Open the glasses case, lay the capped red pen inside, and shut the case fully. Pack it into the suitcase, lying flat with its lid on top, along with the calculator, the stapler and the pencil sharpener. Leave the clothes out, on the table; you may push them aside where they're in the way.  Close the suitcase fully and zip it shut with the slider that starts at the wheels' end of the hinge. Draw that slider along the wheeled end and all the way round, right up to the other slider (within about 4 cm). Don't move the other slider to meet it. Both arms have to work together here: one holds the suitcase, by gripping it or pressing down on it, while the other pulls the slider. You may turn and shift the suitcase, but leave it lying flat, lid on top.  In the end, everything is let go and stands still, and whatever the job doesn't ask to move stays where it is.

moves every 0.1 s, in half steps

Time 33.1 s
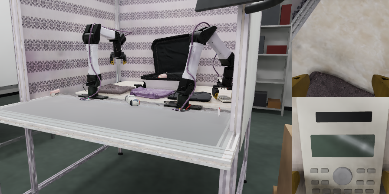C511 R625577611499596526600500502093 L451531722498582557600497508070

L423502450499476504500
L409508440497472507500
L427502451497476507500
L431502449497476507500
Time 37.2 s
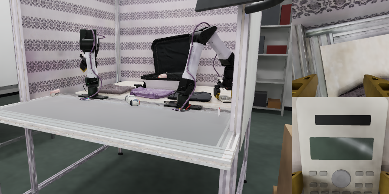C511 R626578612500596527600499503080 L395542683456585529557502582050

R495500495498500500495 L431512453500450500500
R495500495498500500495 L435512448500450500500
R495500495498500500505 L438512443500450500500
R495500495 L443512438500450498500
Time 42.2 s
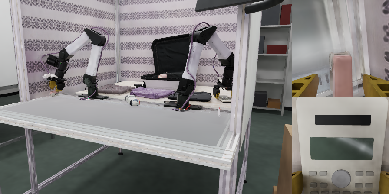C511 R625578612500596527600499503080 L351569640464593495422473557049

L494520499
L494516499
L494516499
L494522499
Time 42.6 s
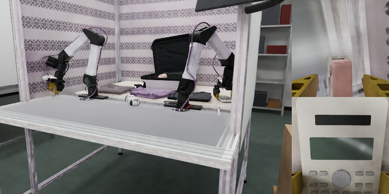C511 R625578612500596527600499503080 L350571640463593495423472557049

L496524499
L496522499
L498514498
L500510498
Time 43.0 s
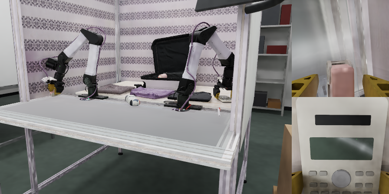C511 R625578612500596527600499503080 L349573640463593495422472557049

L502506500
L504508499
L506508499
L506508499
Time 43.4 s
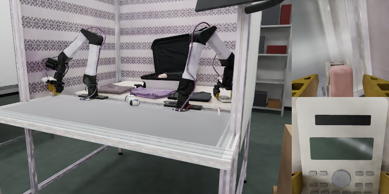C511 R625578612500596527600499503080 L349574640463593495423472557049

L504506499
L502504500
hold
hold
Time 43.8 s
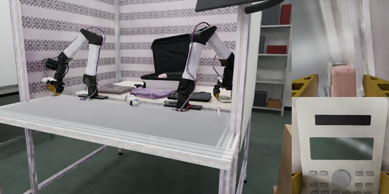C511 R625578612500596527600499503080 L350574640464593495423473558049

L500500500498500500495
L500500500500498500495
L500500500500498500490
L500500500500500500490
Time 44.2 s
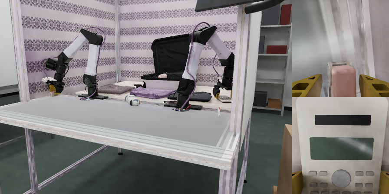C511 R625578612500596527600499503080 L350574640464593495423473558038

L500500500500500500490
L500500500500500500490
L500500500500500500490
L500500500500500500490
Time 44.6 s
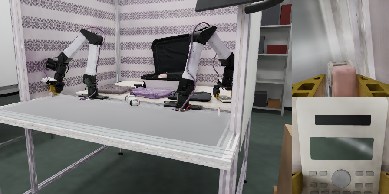C511 R625578612500596527600499503080 L350574640464593495423473558031

L500500500500500500495
L500500500500500500495
L500500500500500500495
L500500502500500500505
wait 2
R502484500 L512474500
R502468500 L524448500
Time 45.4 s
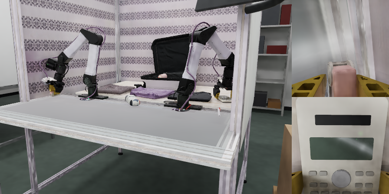C511 R625577611499596526600500503080 L350574640464593495423473558030

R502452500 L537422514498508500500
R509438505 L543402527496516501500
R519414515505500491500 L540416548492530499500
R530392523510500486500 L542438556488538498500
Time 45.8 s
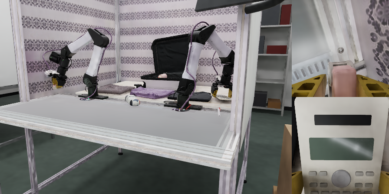C511 R620573608492598520600508502080 L354563646461592500431471566030

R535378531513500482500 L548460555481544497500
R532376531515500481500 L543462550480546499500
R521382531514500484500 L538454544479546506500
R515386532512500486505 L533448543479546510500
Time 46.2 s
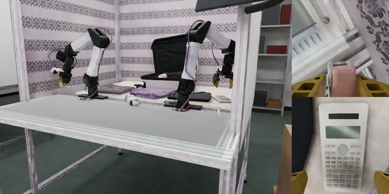C511 R621558609495598521600505502074 L362561657465593504450477583030

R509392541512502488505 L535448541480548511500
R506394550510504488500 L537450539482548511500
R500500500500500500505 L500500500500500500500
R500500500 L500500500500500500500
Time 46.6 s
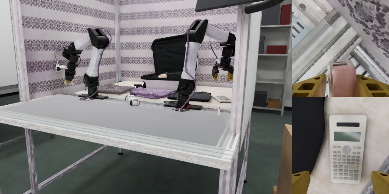C511 R618551611492598519600508503068 L366558663464593507466480592030

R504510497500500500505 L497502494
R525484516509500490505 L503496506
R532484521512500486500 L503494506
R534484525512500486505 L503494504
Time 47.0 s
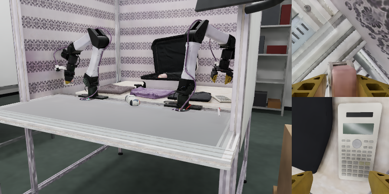C511 R616553608488598515599512502062 L365559663465593506465481592030

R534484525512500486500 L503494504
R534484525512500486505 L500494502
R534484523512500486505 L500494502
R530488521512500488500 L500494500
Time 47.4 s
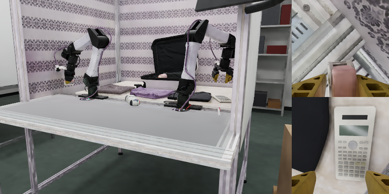C511 R618551610491598517600508502055 L366559663465593506465481592030

R521492517509500490505 L500494500
R514496512507500495500 L500494500
R508496509506500497505 L500494500
R503498506504500499505 L500496498
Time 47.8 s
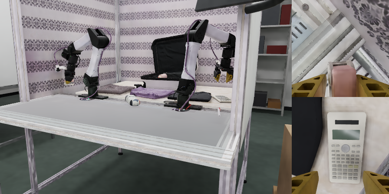C511 R620551611495598519600505503049 L366559663465593507466481592030

L498494498
R498500500500500502505 L498496498
L498496498
R498500498500500502505 L498496498
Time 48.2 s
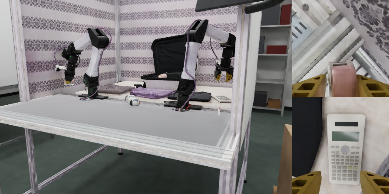C511 R620550612495598521600505503042 L366559663465593507466480592030

R498502498500500502505 L498496498
R498502498
R498502498498498500505
R498502498
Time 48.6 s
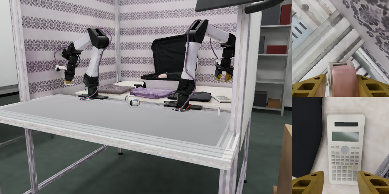C511 R620550612495598521600505502036 L366559663465593507466480592030

R498502498498498500505
R498502498498498500505
R498502498
R498502498498500500505
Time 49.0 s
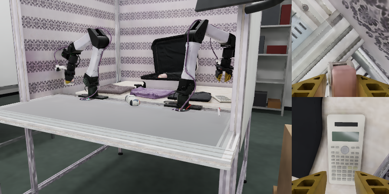C511 R620550612495598521600505503029 L366558664464593507466480592030

R498502498
R498502498498500502505
R498502498498500502505
hold
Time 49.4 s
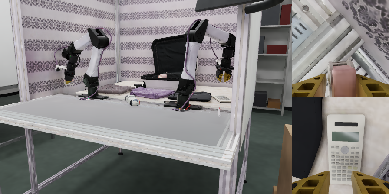C511 R620550612495598521600505503022 L366558663464593507466480592030

R498502498498500502505
hold
R498502498498500500505
R498500498498500500505
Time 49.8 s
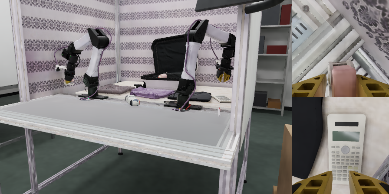C511 R620551612494598521600505503016 L366558663464593507466480592030

hold
R500500498500500500505
hold
R500500498500500500505
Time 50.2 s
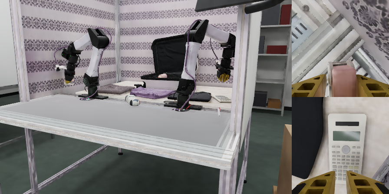C511 R620551612494598521600506503010 L366558663464593507466480592030

R500500500500500500505
hold
R500500500500500500505
hold
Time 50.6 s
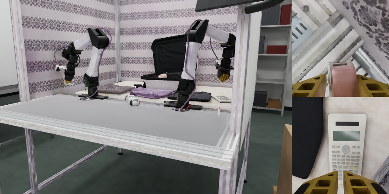C511 R620551612494598521600506503003 L366558663464593507466480592030

R500500500500500500505
R500500500500500500505
hold
R500500500500500500505
hold
R502512500508500497540 L517490517496516503500
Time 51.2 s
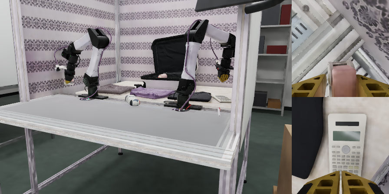C511 R620551612494598521600505503009 L366558664464593507466480592030

R506522499515500493540 L532482533492532503500
R508534499523502490540 L546474545489544506500
R511532502530502487540 L552470544487550506500
R516520512536500482540 L556474535485550509500
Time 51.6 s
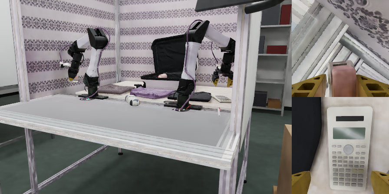C511 R619558609493597525600506502075 L372554672463592512487482597030

R521514519539500479525 L557474529483552509500
R522516521539500479510 L559476525481552509500
R521518519539500479500 L558474521481552509500
R522514521537498480500 L558476517484552511500
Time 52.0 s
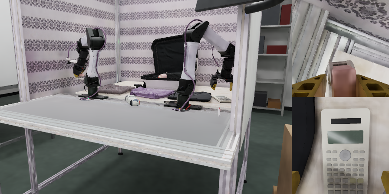C511 R620564609498593537600502501093 L382549678463591517514488598030

R522510521537498478500 L559476513484552513500
R522508521531498481500 L559476511484552513500
R519506519527498481500 L559474511484552513500
R517504519523498482500 L559476515486552510500
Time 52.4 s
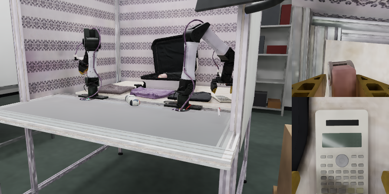C511 R621568609501589545600498500093 L392545682463590522541494591030

R513508516520498487500 L560476519487552510500
R510510513516498489500 L561478528487554506500
R510512511514498490500 L565480536489554506500
R508518509513500492500 L568488544488552502500
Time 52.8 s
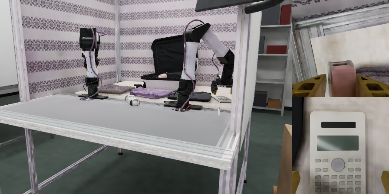C511 R622570610504588548600495501093 L403539687468589531564497577030

R503522508511500494500 L573496547488552500500
R503518508510500496500 L555504536488540498500
R503512508510500498500 L562504534489540496500
R501508508510500498500 L573504535491544493500
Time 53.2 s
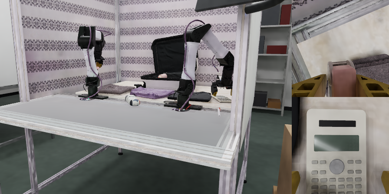C511 R623572610505587548600493501093 L410537693472590533576500565030

R499506506510500498500 L572504533491540493500
R499506506510500498500 L578504532490542491500
R499506506508500499500 L584504533490544491500
R499504504508500499500 L580506527490540491500
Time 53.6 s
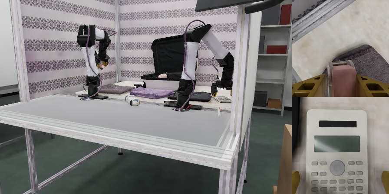C511 R622572611506586550600493501093 L422535699481591537588500547030

R501500506 L585508523490542491500
L591508522490544491500
L586508518491542493500
L590510518491542493500
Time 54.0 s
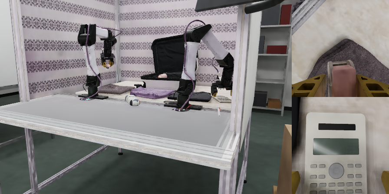C511 R623572611506585552600492501093 L433534702489592538595499530030

L593510513491544493500
L589510512490542491500
L594510507490544491500
L600512504490544491500
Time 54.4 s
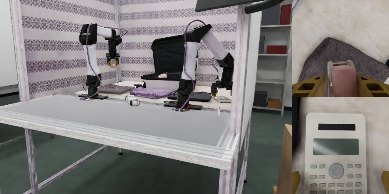C511 R623572611506585553600492501093 L445534704497593538599498512030

L598512502491542493500
L599514498491542493500
L600514494490544491500
L598514492492542491500
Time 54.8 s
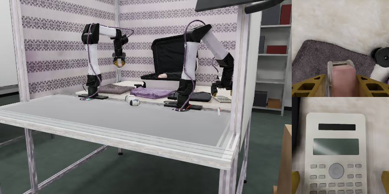C511 R623572611506585553600492501093 L458533704505593536600497494030

L601514487492544491500
L605514485492544491500
L605514485492542491500
L606514480492544491500
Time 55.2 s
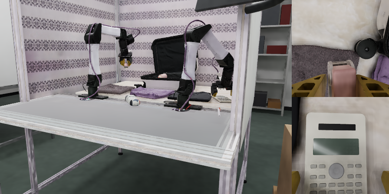C511 R623572611506585553600492501093 L471533701512594532597496476030

L608516476492544491500
L605516473492544491500
L610518476494542491500
L610520480494540491500
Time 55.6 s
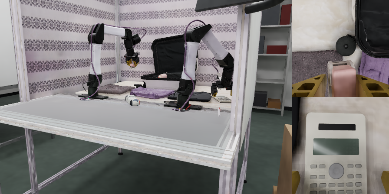C511 R623572611506585553600492501093 L483534697519594528591494459030

L616520481496540488500
L593520487496530488500
L592520503500524488500
L597522521502520488500
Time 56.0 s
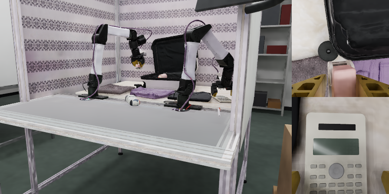C511 R623572611506585553600492501093 L494535696523594526586493449030

L613524532504520485500
L595526525504518487500
L590530530504514487500
L589530538504512487500
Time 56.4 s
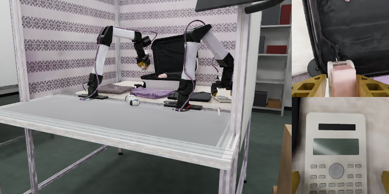C511 R623572611506585553600492501093 L505537701526593527583492445030

L602534550506510485500
L585534539504510487500
L569558527497510494500
L560574520492510499500
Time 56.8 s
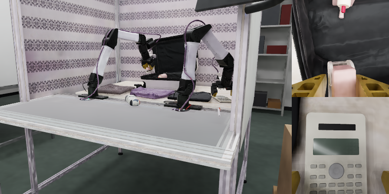C511 R623572611506585553600492501093 L513542708528592528583491445030

L562590522488512502500
L551580512488512500500
L539584504484512503500
L532580497482512501500
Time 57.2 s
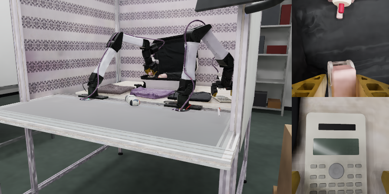C511 R623572611506585553600492501093 L517551710524594524583493445030

L530582497482512503500
L523586492481510505500
L519576491482510503500
L516564489484510501500
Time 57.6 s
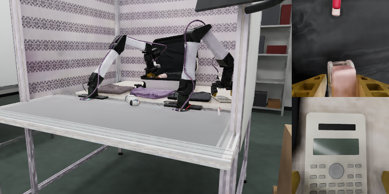C511 R623572611506585553600492501093 L519559710522596520582493444030

L514556490488510498500
L514556490489508498500
L515558491489508498500
L513566490489508498500
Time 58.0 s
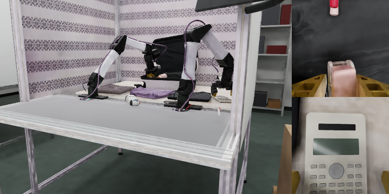C511 R623572611506585553600492501093 L520561710522596519582492443030

L513570490488508500500
L510574488488508500500
L513568490488508500500
L513560490489508498500
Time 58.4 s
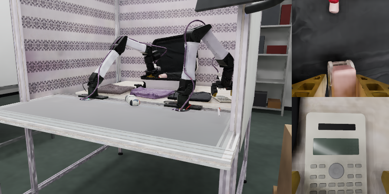C511 R623572611506585552600492501093 L520564710521596518582492443030

L511554490489508498500
L510552488489508498500
L510550488489508498500
L510550488490508500500
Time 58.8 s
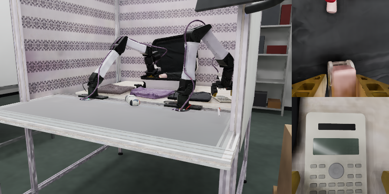C511 R623572611506585552600492501093 L520566710522596517581491443030

L507544491490506500500
L505530493494504499500
L501510496
L497510496
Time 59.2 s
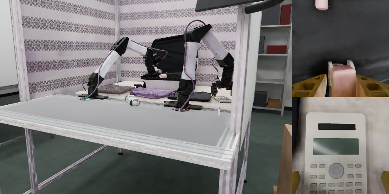C511 R623572611506585552600492501093 L522569709524596514580489441030

L495508495
L493508495
L493508495
L493508495
L493508495
L493508495
L493508495
L493508495
L493508495499500504518
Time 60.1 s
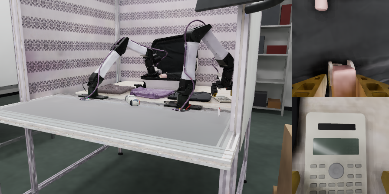C511 R623572611506585552600492501093 L522570709525596514580488441033

L493508495497500505518
L493504497499500504511
L498496500
L498492500
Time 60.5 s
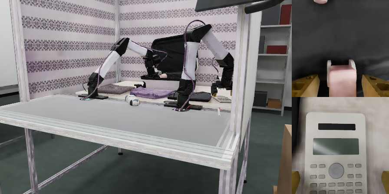C511 R623572611506585552600492501093 L521572709523596513580488441047

L498492500
R500504498498500502500 L495468497504498499500
R500508498 L493444493508498499500
R500510498 L490414491518496497500
R498514498499500504500 L488386490527494493500
R496518499497500507500 L486360488535492490500
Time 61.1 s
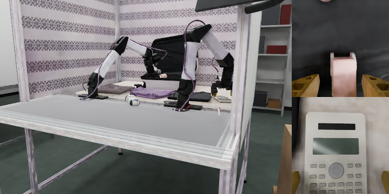C511 R623572611506585552600492501093 L520569708522596514580490441047

R495518497497500507500 L492374491533494489500
R495520497497500509500 L492380487533494489500
R495524497497500509500 L485392484533494491500
R493528497496500511500 L485388480535494490500
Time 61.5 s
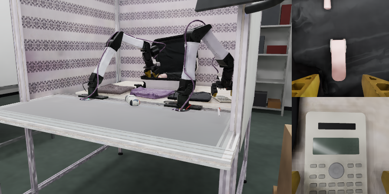C511 R623573611506585552600492501093 L518554704525593526579496438047

R493526497497500509500 L494398489533494489500
R493526497498500511500 L500402474528504485500
R493528497496500511500 L496416454524512486500
R493530497496500511500 L496426442522518486500
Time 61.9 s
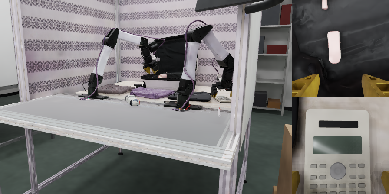C511 R622574611504586551600494501093 L516547697527591531576499435047

R493530497496500511500 L501430431522528484500
R493530497496500511500 L502436429519534483500
R493528497496500511500 L502444441517532483500
R493524497497500509500 L504452437514534484500
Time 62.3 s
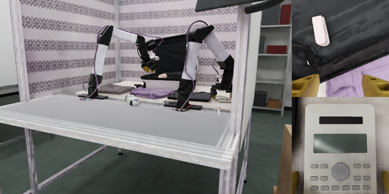C511 R622576611502586551600497501093 L514544685532590529564502424047

R496520499497500507500 L504458428513538482500
R496518499497500507500 L505462434509536482500
R496518499497500507500 L506462428509540480500
R498518498499500506500 L508464426509544480500
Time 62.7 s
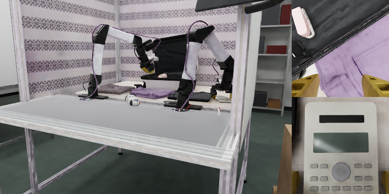C511 R621577611502586550600498500093 L511545675537590523550502413047

R498514498 L508466438507536481500
R498512498 L511468433505540483500
R498512498 L513472429505544483500
R498512500 L508480416506550487500
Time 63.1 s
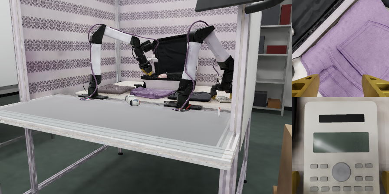C511 R621577611501586551600498500093 L510547664540591515531502405047

R498512500 L507482408504554489500
R498512500 L506480412504556489500
R498512498 L502484415504556489500
R498512498 L494488414502556489500
